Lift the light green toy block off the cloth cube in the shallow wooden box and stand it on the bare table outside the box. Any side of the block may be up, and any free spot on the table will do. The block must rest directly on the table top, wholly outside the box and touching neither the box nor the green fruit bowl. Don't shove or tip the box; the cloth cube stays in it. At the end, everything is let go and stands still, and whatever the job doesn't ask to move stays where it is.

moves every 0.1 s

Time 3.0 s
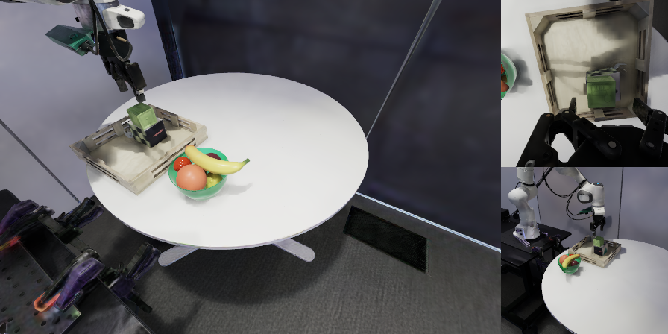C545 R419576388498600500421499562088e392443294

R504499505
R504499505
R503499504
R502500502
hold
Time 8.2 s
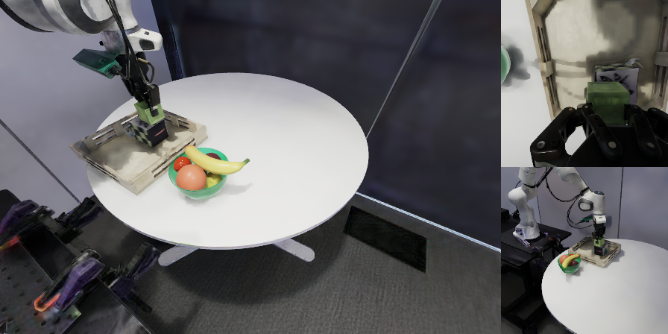C545 R428587390500600501419499559045e398449301

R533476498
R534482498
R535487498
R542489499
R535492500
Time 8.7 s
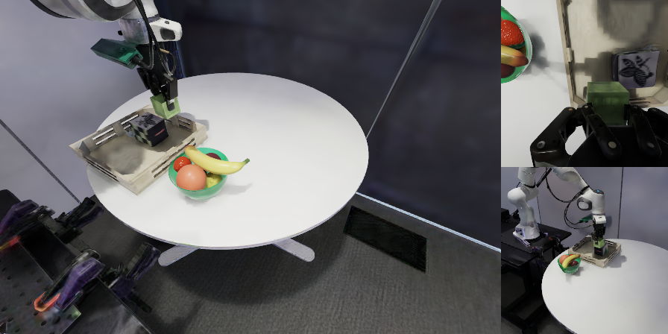C545 R441582389500600501419499559045e402449299

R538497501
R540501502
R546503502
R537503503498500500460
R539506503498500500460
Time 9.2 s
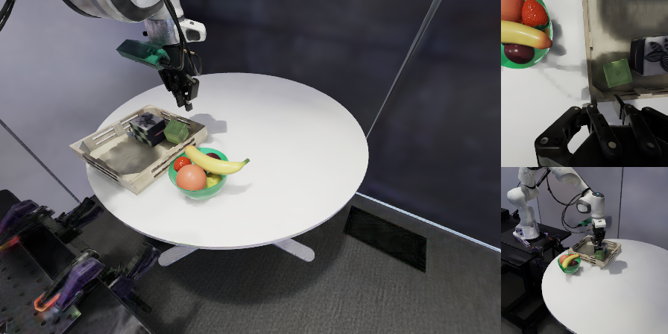C545 R455582388500600501419499559029e407452300

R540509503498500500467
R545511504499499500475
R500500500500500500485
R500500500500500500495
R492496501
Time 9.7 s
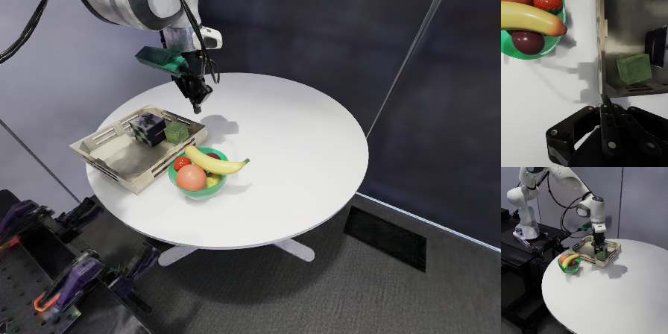C545 R462586388499600501419498559000e411456302

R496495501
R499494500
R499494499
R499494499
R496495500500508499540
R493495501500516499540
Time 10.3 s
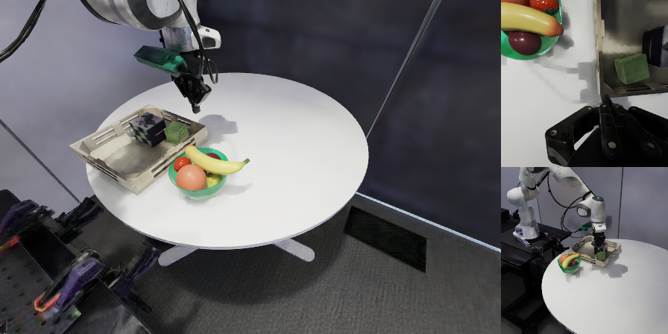C545 R462585389498600502421498561007e410456302

R487495501499523499540
R483496501499526498540
R478497501499528498540
R476498501499529498535
R475499501499529498525
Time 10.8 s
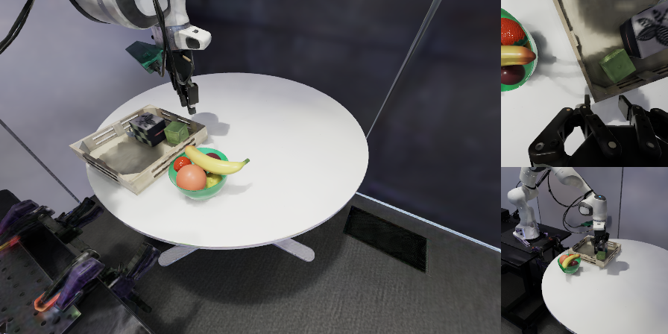C545 R454586391499600501443498582055e406455304

R475500501500529498515
R476502501500529498506
R477503500500529498500
R479505500500529499500
R481506499500528499500
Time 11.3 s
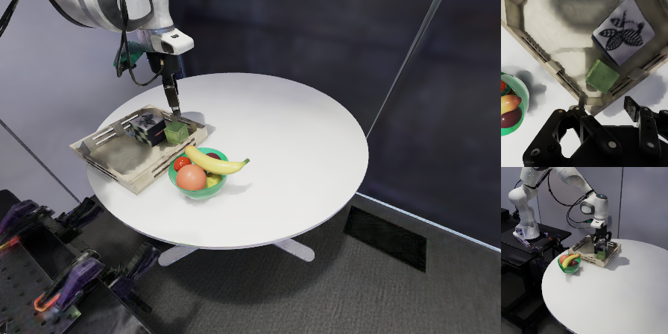C545 R445588393499600501473499596066e401454306

R487504498500521498500
R491505498499520498500
R493505499499520498500
R494506499500519498500
R494507500500520498500
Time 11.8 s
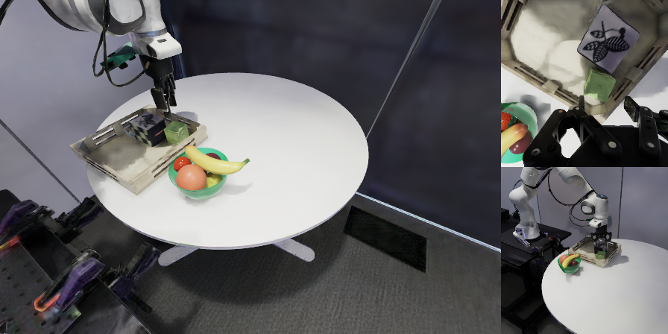C545 R440590393500600500497500600066e398455307

R495509500500521499500
R497509500500519499500
R498509501500522498500
R499510501499524498500
R500508501499519498500
